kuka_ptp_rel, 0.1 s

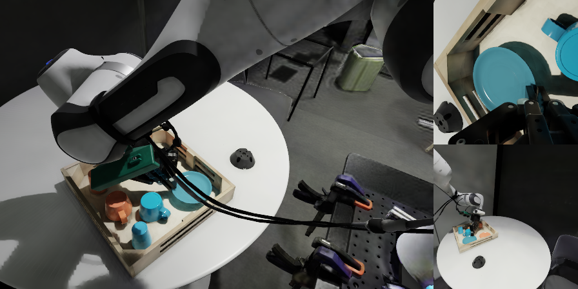R joints 28 51 -16 -82 4 103 71, 568 126 37, -43 -27 -86, 73 47 -50, 5. Camera 323 442 542, 30 -67 -68, -87 -48 10

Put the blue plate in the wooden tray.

PTP_REL {A1 -0.03, A2 0.11, A3 0.00, A4 0.13, A5 0.00, A6 -0.02, A7 -0.02}
GRIP(0.0)
